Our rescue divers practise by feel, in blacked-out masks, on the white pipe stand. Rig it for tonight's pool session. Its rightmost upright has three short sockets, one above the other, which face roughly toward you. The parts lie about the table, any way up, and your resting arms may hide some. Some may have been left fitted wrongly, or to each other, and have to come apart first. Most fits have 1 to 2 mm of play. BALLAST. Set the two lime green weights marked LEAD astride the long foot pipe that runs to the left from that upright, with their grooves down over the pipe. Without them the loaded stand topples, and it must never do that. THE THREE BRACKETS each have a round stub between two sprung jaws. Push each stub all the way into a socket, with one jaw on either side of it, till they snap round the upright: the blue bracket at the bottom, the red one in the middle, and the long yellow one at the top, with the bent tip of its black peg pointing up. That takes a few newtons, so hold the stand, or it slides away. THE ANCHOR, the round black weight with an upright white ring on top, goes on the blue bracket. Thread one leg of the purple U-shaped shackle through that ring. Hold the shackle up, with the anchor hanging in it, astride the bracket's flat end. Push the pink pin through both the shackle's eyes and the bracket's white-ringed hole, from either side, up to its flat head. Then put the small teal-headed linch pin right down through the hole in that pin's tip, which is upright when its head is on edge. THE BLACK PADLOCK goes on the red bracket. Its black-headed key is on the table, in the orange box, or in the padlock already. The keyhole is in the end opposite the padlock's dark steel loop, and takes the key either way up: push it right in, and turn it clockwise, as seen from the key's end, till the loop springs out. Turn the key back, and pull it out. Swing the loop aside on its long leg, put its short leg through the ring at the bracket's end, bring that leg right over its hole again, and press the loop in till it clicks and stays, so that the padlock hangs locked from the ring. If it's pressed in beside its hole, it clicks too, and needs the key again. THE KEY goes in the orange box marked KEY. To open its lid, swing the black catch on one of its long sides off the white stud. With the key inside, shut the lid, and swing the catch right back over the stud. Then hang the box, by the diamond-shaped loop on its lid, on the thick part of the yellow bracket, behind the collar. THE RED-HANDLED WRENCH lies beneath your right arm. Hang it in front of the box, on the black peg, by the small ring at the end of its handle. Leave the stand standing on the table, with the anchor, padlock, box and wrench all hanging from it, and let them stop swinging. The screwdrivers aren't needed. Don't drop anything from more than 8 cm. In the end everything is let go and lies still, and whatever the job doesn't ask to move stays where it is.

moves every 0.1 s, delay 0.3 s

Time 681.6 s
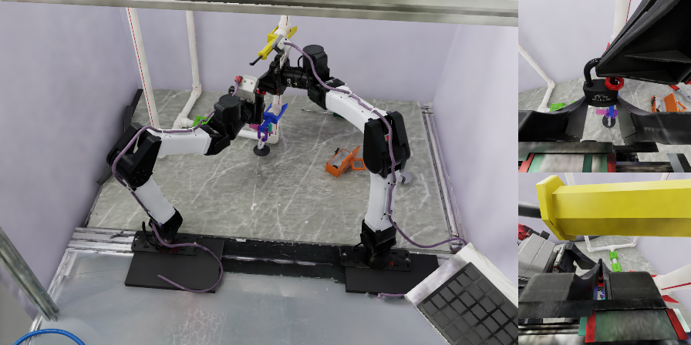C547 R498708533409510540540501592008 L499725535540503592592502460053

R501515499495499498493 L506519503502501496490
R501515499495499498493 L505518502502501496490
R501515499495499499493 L505518502501501496490
R501515499495499499493 L505519502501501496490
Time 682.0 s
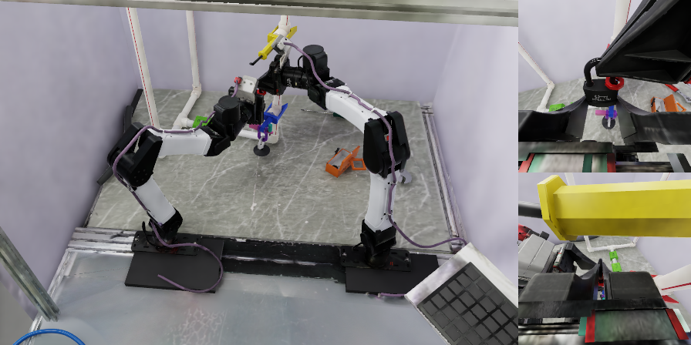C547 R498708533409510540540501592008 L500725536540501592592501460053

R501514499495500498493 L505519502501501497490
R501514499495500498493 L505517502501501497490
R501513499494500498493 L504516501
R500513499494500498493 L502515500
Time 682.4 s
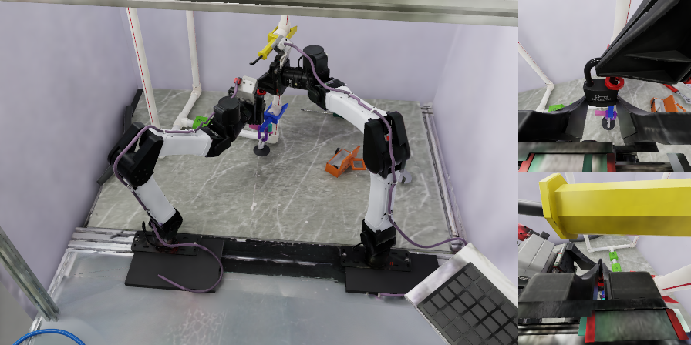C547 R498708533409509539540500592008 L500725536540499592592500460053

R500511498495500498493 L501513500
R500508499496500499493 L500511500
R499506499497500499493 L499509501499500503490
R499505499 L498507501499500503490
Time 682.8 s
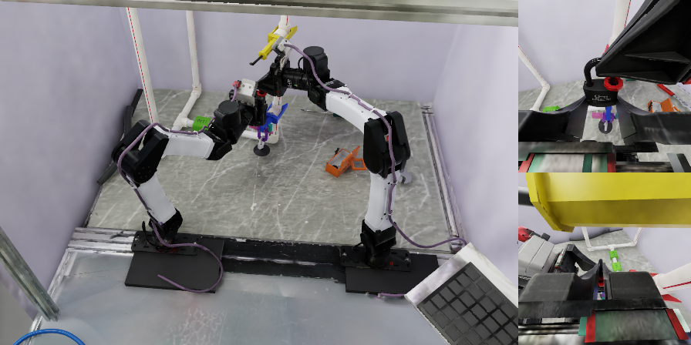C547 R498709533409511539540501592008 L501727536541496591591497459053

R499504499 L498506501499499503490
R498503500 L498506501499499503490
R498502500 L498505501499499503490
R499502500 L498505501499499503490
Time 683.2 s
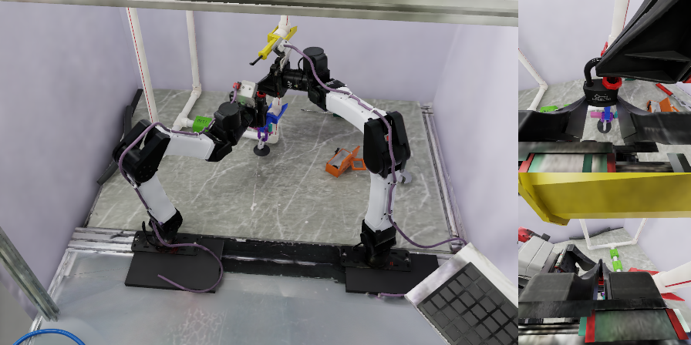C547 R499710533409512539540502592008 L502727536541496591591496458053

R499502500 L498505501499499503490
R499502500 L498505501499499503490
R498502500 L498505501499499503490
R498501500 L498504501499499503490
R499501500 L498504501
L498503501
L498502501
L498501501
R499497500
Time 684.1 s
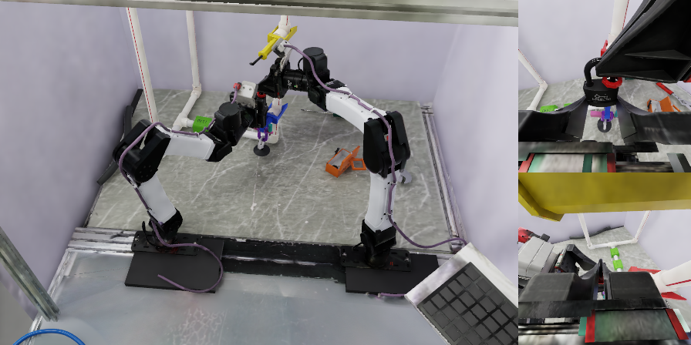C547 R499711533409513539540504592008 L502728536542497591591497458053

R500497500
R500497500
R500497501
R500497500501500501514
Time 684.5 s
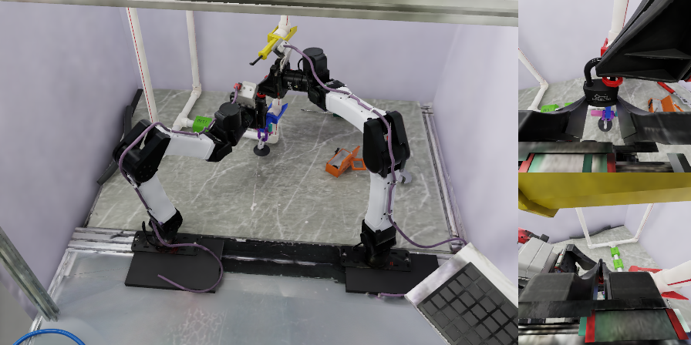C547 R499712533409513539540504591008 L501729536541498591591498459053

R500497500501500501512
R500496500501500501511
R499491499504499501500 L500499500499500497490
R500491499504499501500 L500499500499500497490
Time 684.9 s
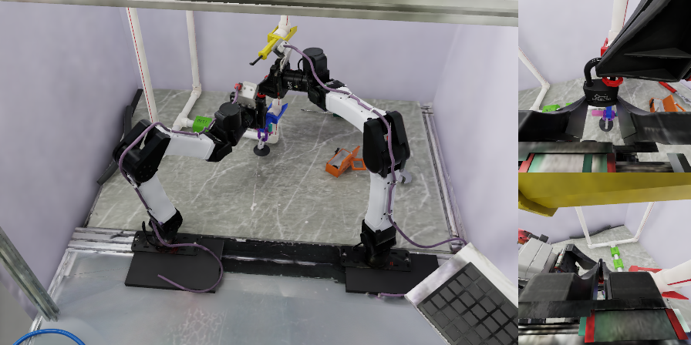C547 R499713533409515539541506591019 L501729536541498591591501459053

R500491500503499501500 L500499500499500497490
R500491500503499501500 L500499500499500497490
R499491499503499501500 L501499500499500497490
R499492499503499501500
R499492500503500501500
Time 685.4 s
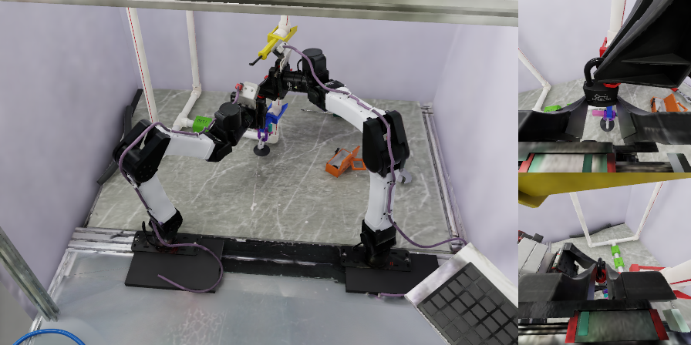C547 R499713533409515539541506591020 L501729536542498591591501458053

R500492500503500501500
R500492500503500501500
R500493500503500501500
R500494500
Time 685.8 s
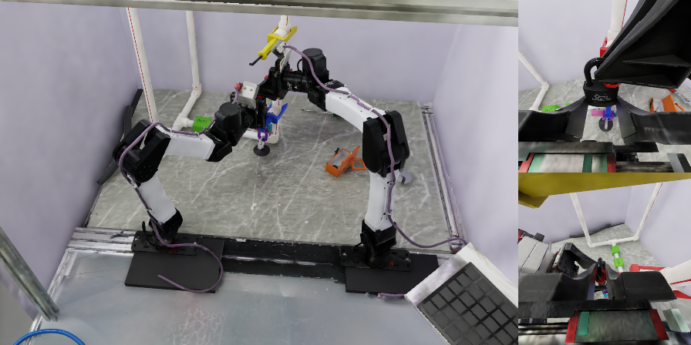C547 R499713533409515539541506591020 L502729536542498591591499458053

R500495500
R501495500
R501496500
R500497499
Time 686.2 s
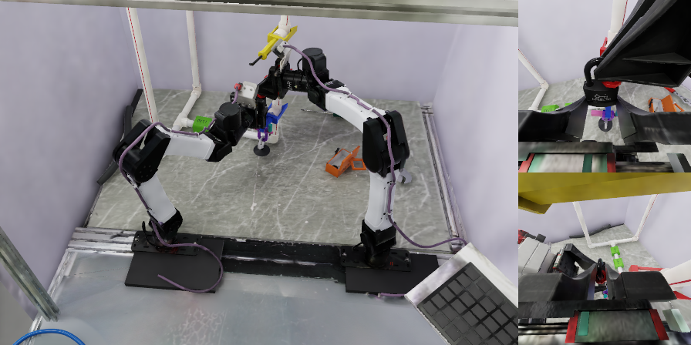C547 R499712534409514540541505591020 L502729536542498591591498458053

R500497499
R500498499
R501498499
R501498499
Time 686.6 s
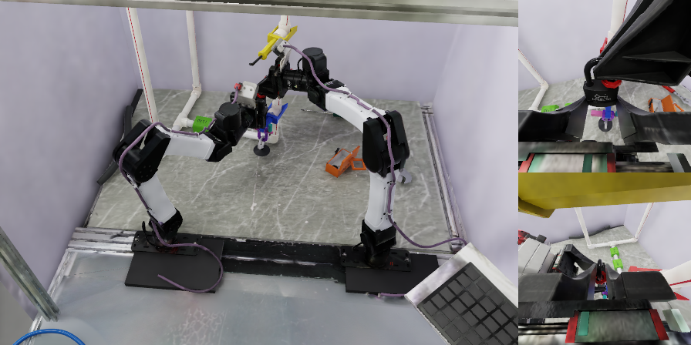C547 R499712534409513540541504591020 L502729536542498591591498458053

R501498499
R501498499
hold
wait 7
R500502500
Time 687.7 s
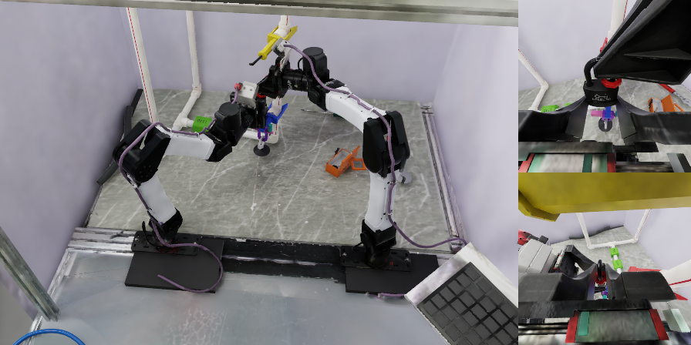C547 R499711533409513540541504591020 L502729536542498591591498458053

R508501497 L500503500501500499490
R516500493 L501506501
R515501492 L501506501
R518505490 L500511500501500500490
R516511490497498499500 L499513499
R515518491495498498500 L499514498500499500490
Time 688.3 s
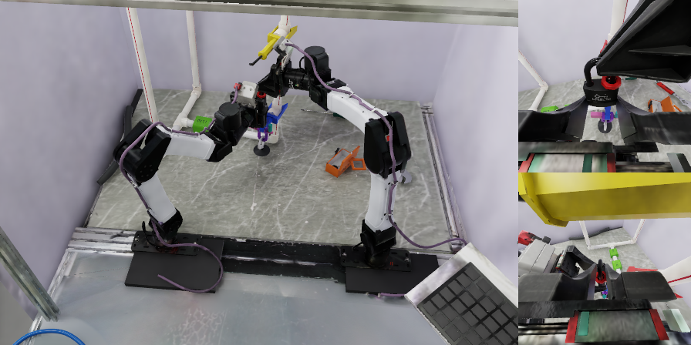C547 R502708533410511541542502591020 L502728536542495591591497458053

R510519493495498498500 L498516497
R508517493496498498500 L498518497498499502490
R507517492496497498500 L498519496498499503490
R509518492495497498500 L498520496497499504490
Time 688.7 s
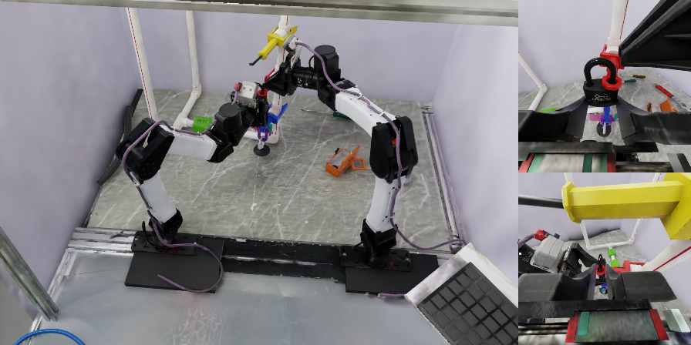C547 R506706531410509542542501591020 L503727537541492591591496458053

R510517493495498498500 L498520495497499504490
R509517493495498498500 L498521495497498504490
R508518492495498498500 L498521495497498504490
R505519493495497498500 L498521496497499505490
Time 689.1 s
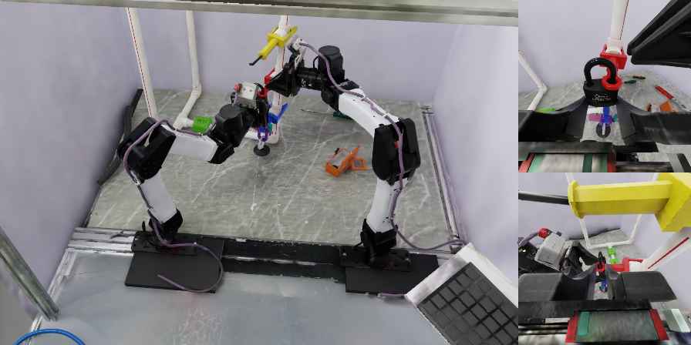C547 R509705530410509542542500591020 L503727537541491591591496459053

R503520495494498497500 L497521496497500505490
R501520496494498497500 L498521496497500505490
R501520497494498497500 L498521496497500505490
R500519497494498498500 L498520496497500505490
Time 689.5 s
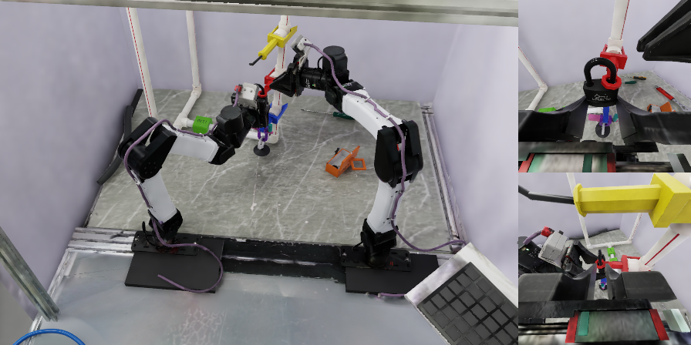C547 R511705529409508541542500591020 L503728536539491592592495460053

R500518497495498498500 L497518497497500505490
R500517498495498498500 L498511499498500503490
R500515499496499499500 L499505500
R500509500 L500502500
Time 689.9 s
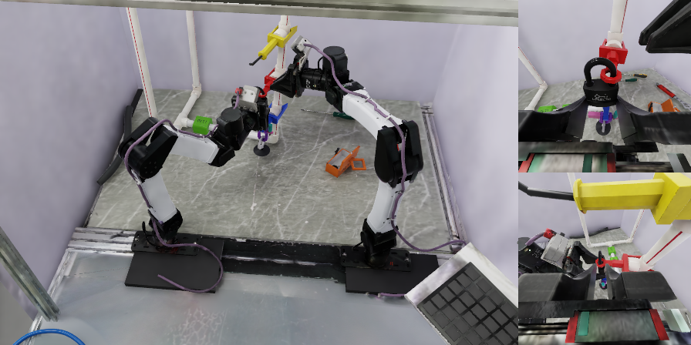C547 R511706528409510541541501591020 L503732536540494592592497460053

R500506501
R500502502
R499499502
R499500502
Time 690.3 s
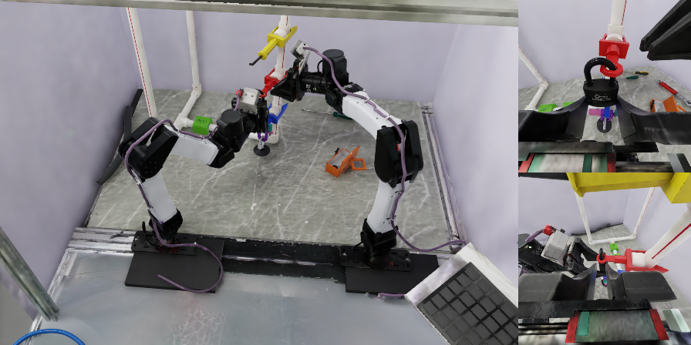C547 R511710527409513539540503592020 L502732535540494592592498460053

R499499502
R499499502
hold
hold
hold
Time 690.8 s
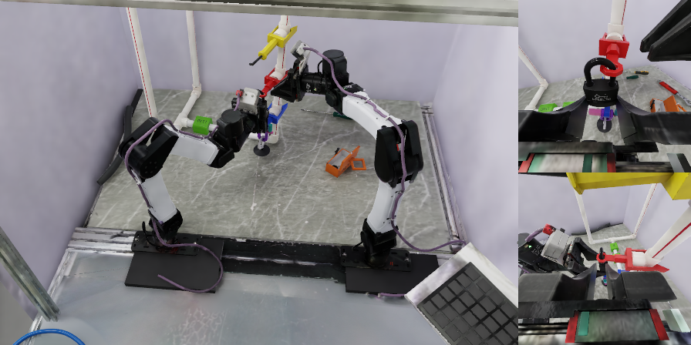C547 R511710528409513539540503592020 L502733535540495592592498460053

hold
hold
hold
L500499500500500500518
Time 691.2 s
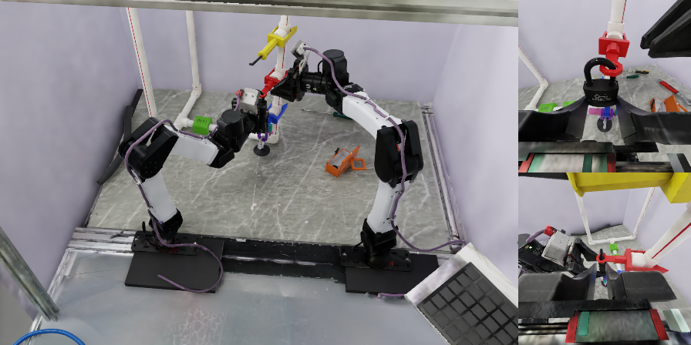C547 R511709528409512539540503592020 L502733535540495592592498460053

L500499500500500500518
L500499500500500500517
hold
L500504500
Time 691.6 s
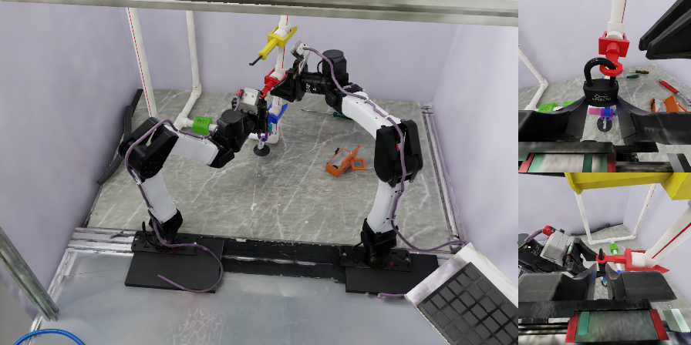C547 R511710528409512539540503592020 L502732535540494592592498460067

L500504500
L500504500
L500504500
L500504500
L500503500
hold
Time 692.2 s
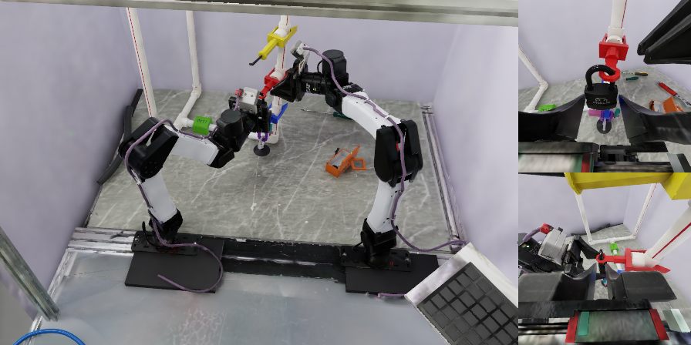C547 R511710528409512539540503592020 L502732535540494592592497460069

hold
hold
hold
L500498500
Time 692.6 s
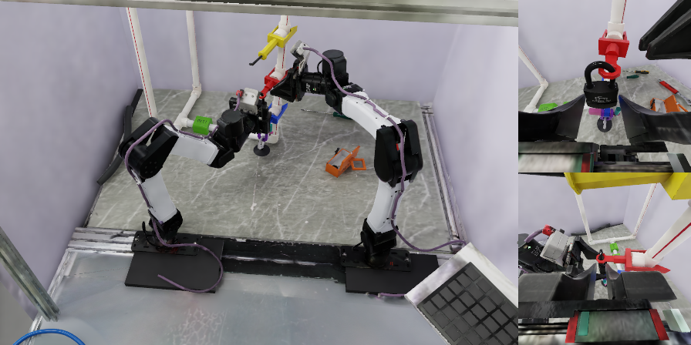C547 R511710528409512539540503592020 L502733535540496592592498460069

L500498500
L500497500
L500498500
L500498500
L500498500
R514500495500500499540 L495498490
R528500490500500499540 L491499480499500500500
R540501485500500499540 L486501471
R546509481500500497529 L481511468496499503500
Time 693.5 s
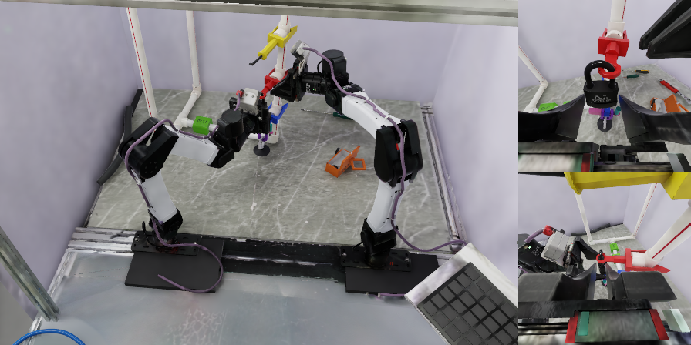C547 R511710528409512539540503592031 L502733535540496592592498460069

R543517478500498496524 L478522471493498506500
R538527480499497494512 L478527474490497507500
R537536482498498494500 L477529480488497508500
R536539483497498494500 L477531485487497509500
